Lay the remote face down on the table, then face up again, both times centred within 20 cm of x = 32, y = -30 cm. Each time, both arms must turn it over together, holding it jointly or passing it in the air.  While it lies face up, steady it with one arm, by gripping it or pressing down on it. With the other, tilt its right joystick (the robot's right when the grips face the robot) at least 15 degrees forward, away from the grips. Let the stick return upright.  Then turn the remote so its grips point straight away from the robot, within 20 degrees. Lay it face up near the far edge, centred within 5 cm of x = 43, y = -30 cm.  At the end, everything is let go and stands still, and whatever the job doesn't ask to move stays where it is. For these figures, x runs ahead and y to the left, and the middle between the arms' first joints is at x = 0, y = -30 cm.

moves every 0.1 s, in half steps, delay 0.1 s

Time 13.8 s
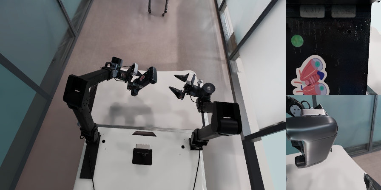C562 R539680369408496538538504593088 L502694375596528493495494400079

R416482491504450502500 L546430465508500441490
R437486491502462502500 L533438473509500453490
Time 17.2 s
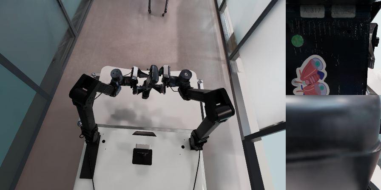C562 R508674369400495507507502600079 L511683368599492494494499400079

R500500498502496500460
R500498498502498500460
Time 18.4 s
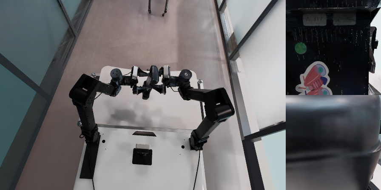C562 R508675369400496505505502600079 L511682368599491493493501400087

R500496502 L476508502
L451508503
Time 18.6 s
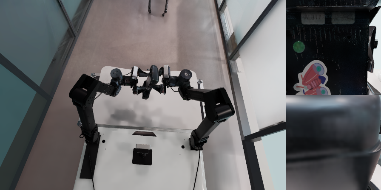C562 R508675369400496506506502600079 L511682368599491493493500400087

R518506500501502488490 L437504504500500504500
R536516500502504476490 L440498500504500504500
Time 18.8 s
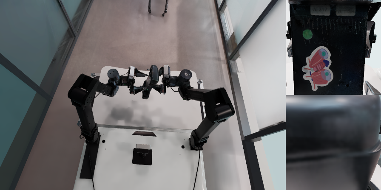C562 R508675369400497507507502600079 L505684369600492495494498400087

R547532497503506456490 L446500498503502512500
R545546493502506442490 L452502499502502518500
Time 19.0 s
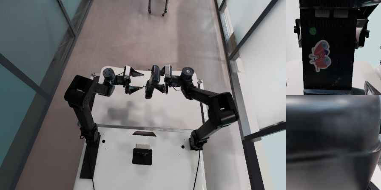C562 R512676370401505510510499599079 L499683369600494495494499400087

R542558486499506432490 L466504498500502518500
R536564482497504429490 L478508498499502514500
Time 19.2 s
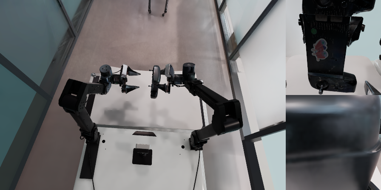C562 R515678371403519514513496599079 L495682370600499495495499400087

R528558481499504430490 L490510497499502508500
R520550482501502432490 L496504496
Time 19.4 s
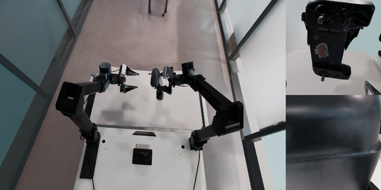C562 R520686371414548518516491598079 L493683370600504495495498400087

R516548486501504434490
R513550489499506434490 L500496498
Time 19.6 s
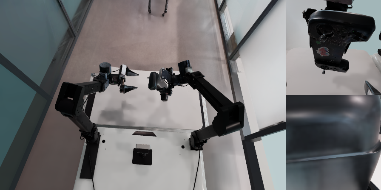C562 R522690370428566521516486598079 L492684370600505495495498400087

R513556491499510432490
R513556493499510432490
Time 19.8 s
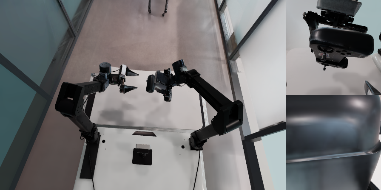C562 R523695370445580524514481597079 L492684370600505495495498400087

R515560493499512432490
R515564495499514432490
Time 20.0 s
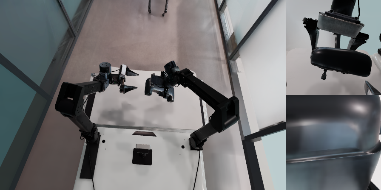C562 R524701370465590526511476597079 L493684370600505494494498400087

R517568496501514432490
R519570496501514434490
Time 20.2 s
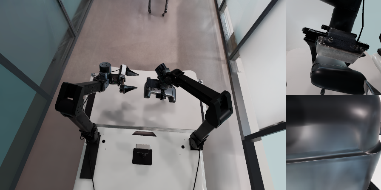C562 R524707370487595528509473596079 L493684369600505494494498400087

R521564496502512446490
R522556496500510458490
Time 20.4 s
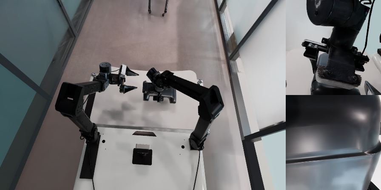C562 R524714370506596529506471595079 L493683369600505494494498400087

R521540496501508474490
R517530496499504486490
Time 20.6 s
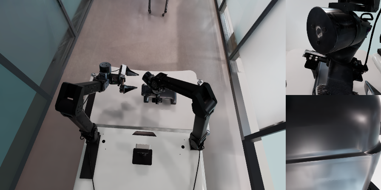C562 R525719370516594529505470595079 L493683369600505494494498400087

R513520495499502492490
R513518495499500494490
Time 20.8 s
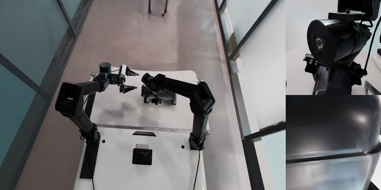C562 R525721371518594530506469595079 L493683369600505494494499400087

R515512493499500494490
R515508493497500492490
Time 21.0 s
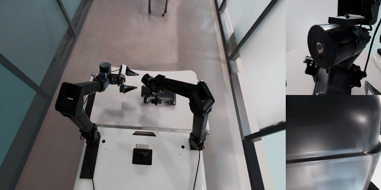C562 R525723371518594530506468595079 L493683369600505494494499400087

R511504491497500494514
R511504491495500493509
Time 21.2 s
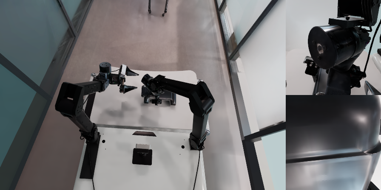C562 R526723371518593531506468595079 L493683369600505494494499400087

R511504491495500493508
R511506489495500493500
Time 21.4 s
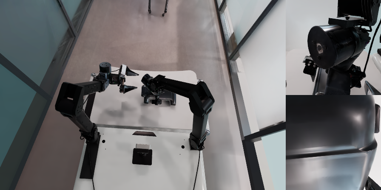C562 R526723371519593531506467594086 L493683369600505494494499400087

R511506489494500495500
R507506491
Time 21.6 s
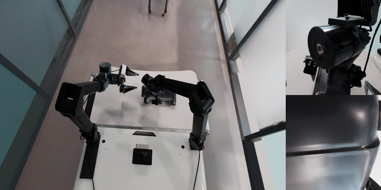C562 R526723371520593530505468595086 L493683369600505494494499400087

R505504492
R502502498
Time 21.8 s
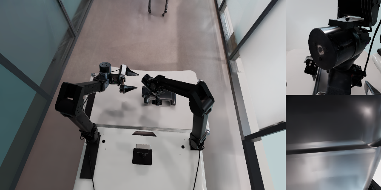C562 R527723370521593530505469595086 L493683369600505494494499400087

R500500504
hold
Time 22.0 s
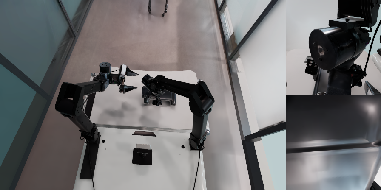C562 R527723370521593529505469595086 L493683369600505494494499400087

hold
hold
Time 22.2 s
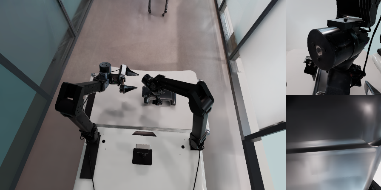C562 R527723371521593529505469595086 L493683369600505494494499400087

hold
R498500500500500500460
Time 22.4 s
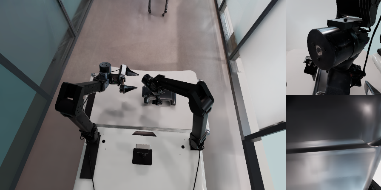C562 R527723371521593529506469595086 L493683369600505494494499400087

R500500500500500500460
R500500498500500500460
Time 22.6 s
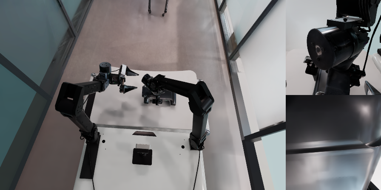C562 R527723371521593529506469595079 L493683369600505494494499400087

R500500498500500500460
R500500500500500500460
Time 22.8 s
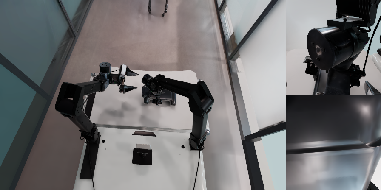C562 R527723371521593529505469595079 L493683369600505494494499400087

R498474498499498506490
R498448498499498510490
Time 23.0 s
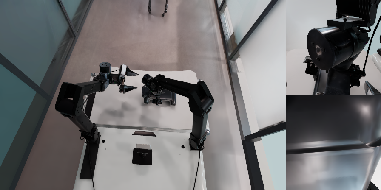C562 R527723370521594529505470595079 L493683369600505494494499400087

R494414499499496532490
R491392505501492550490
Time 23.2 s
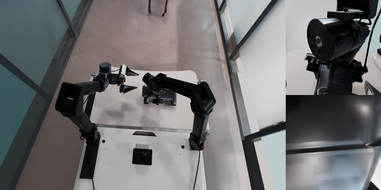C562 R527719369515595526506473596079 L493683369600505494494499400087

R489396505500490562490
R484410500497488566490
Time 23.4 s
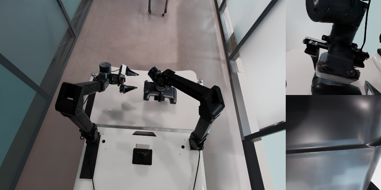C562 R526709369498597526510475596079 L493683369600505494494499400087

R478424500497486570490
R472426501499486572490
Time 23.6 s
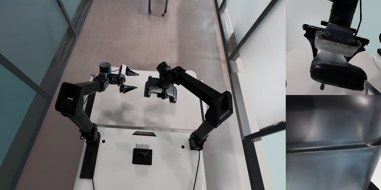C562 R526702369478595523513479597079 L493683369600505494494499400087

R468428503500486574490
R464428502502486577490
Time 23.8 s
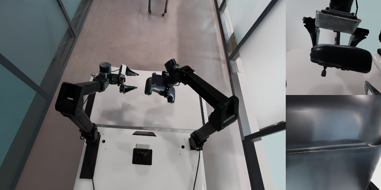C562 R525698369463591520514484598079 L493683369600505494494499400087

R460430502502486579490
R458428502502484581490
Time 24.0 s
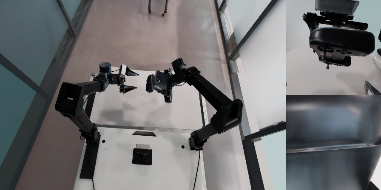C562 R524693369440578518515490598079 L493683369600505494494499400087

R454428501502484581490
R450428499502484583490
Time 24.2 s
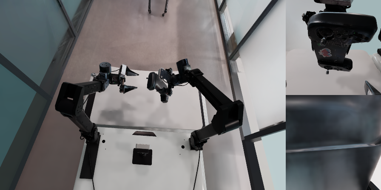C562 R521689369424563515515495599079 L493683369600505494494499400087

R446430500504484581490
R444430498504484579490
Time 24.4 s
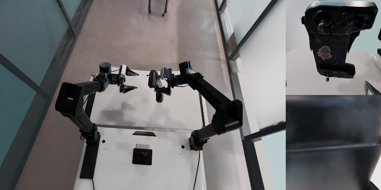C562 R517687369411545513514500599079 L493683369600505494494499400087

R448438499506484563490
R452446497507486549490
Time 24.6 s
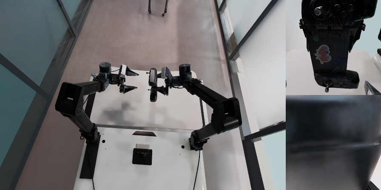C562 R513684370404525511512504599079 L493683369600505494494499400087

R472456497509490531490
R488464495508494517490
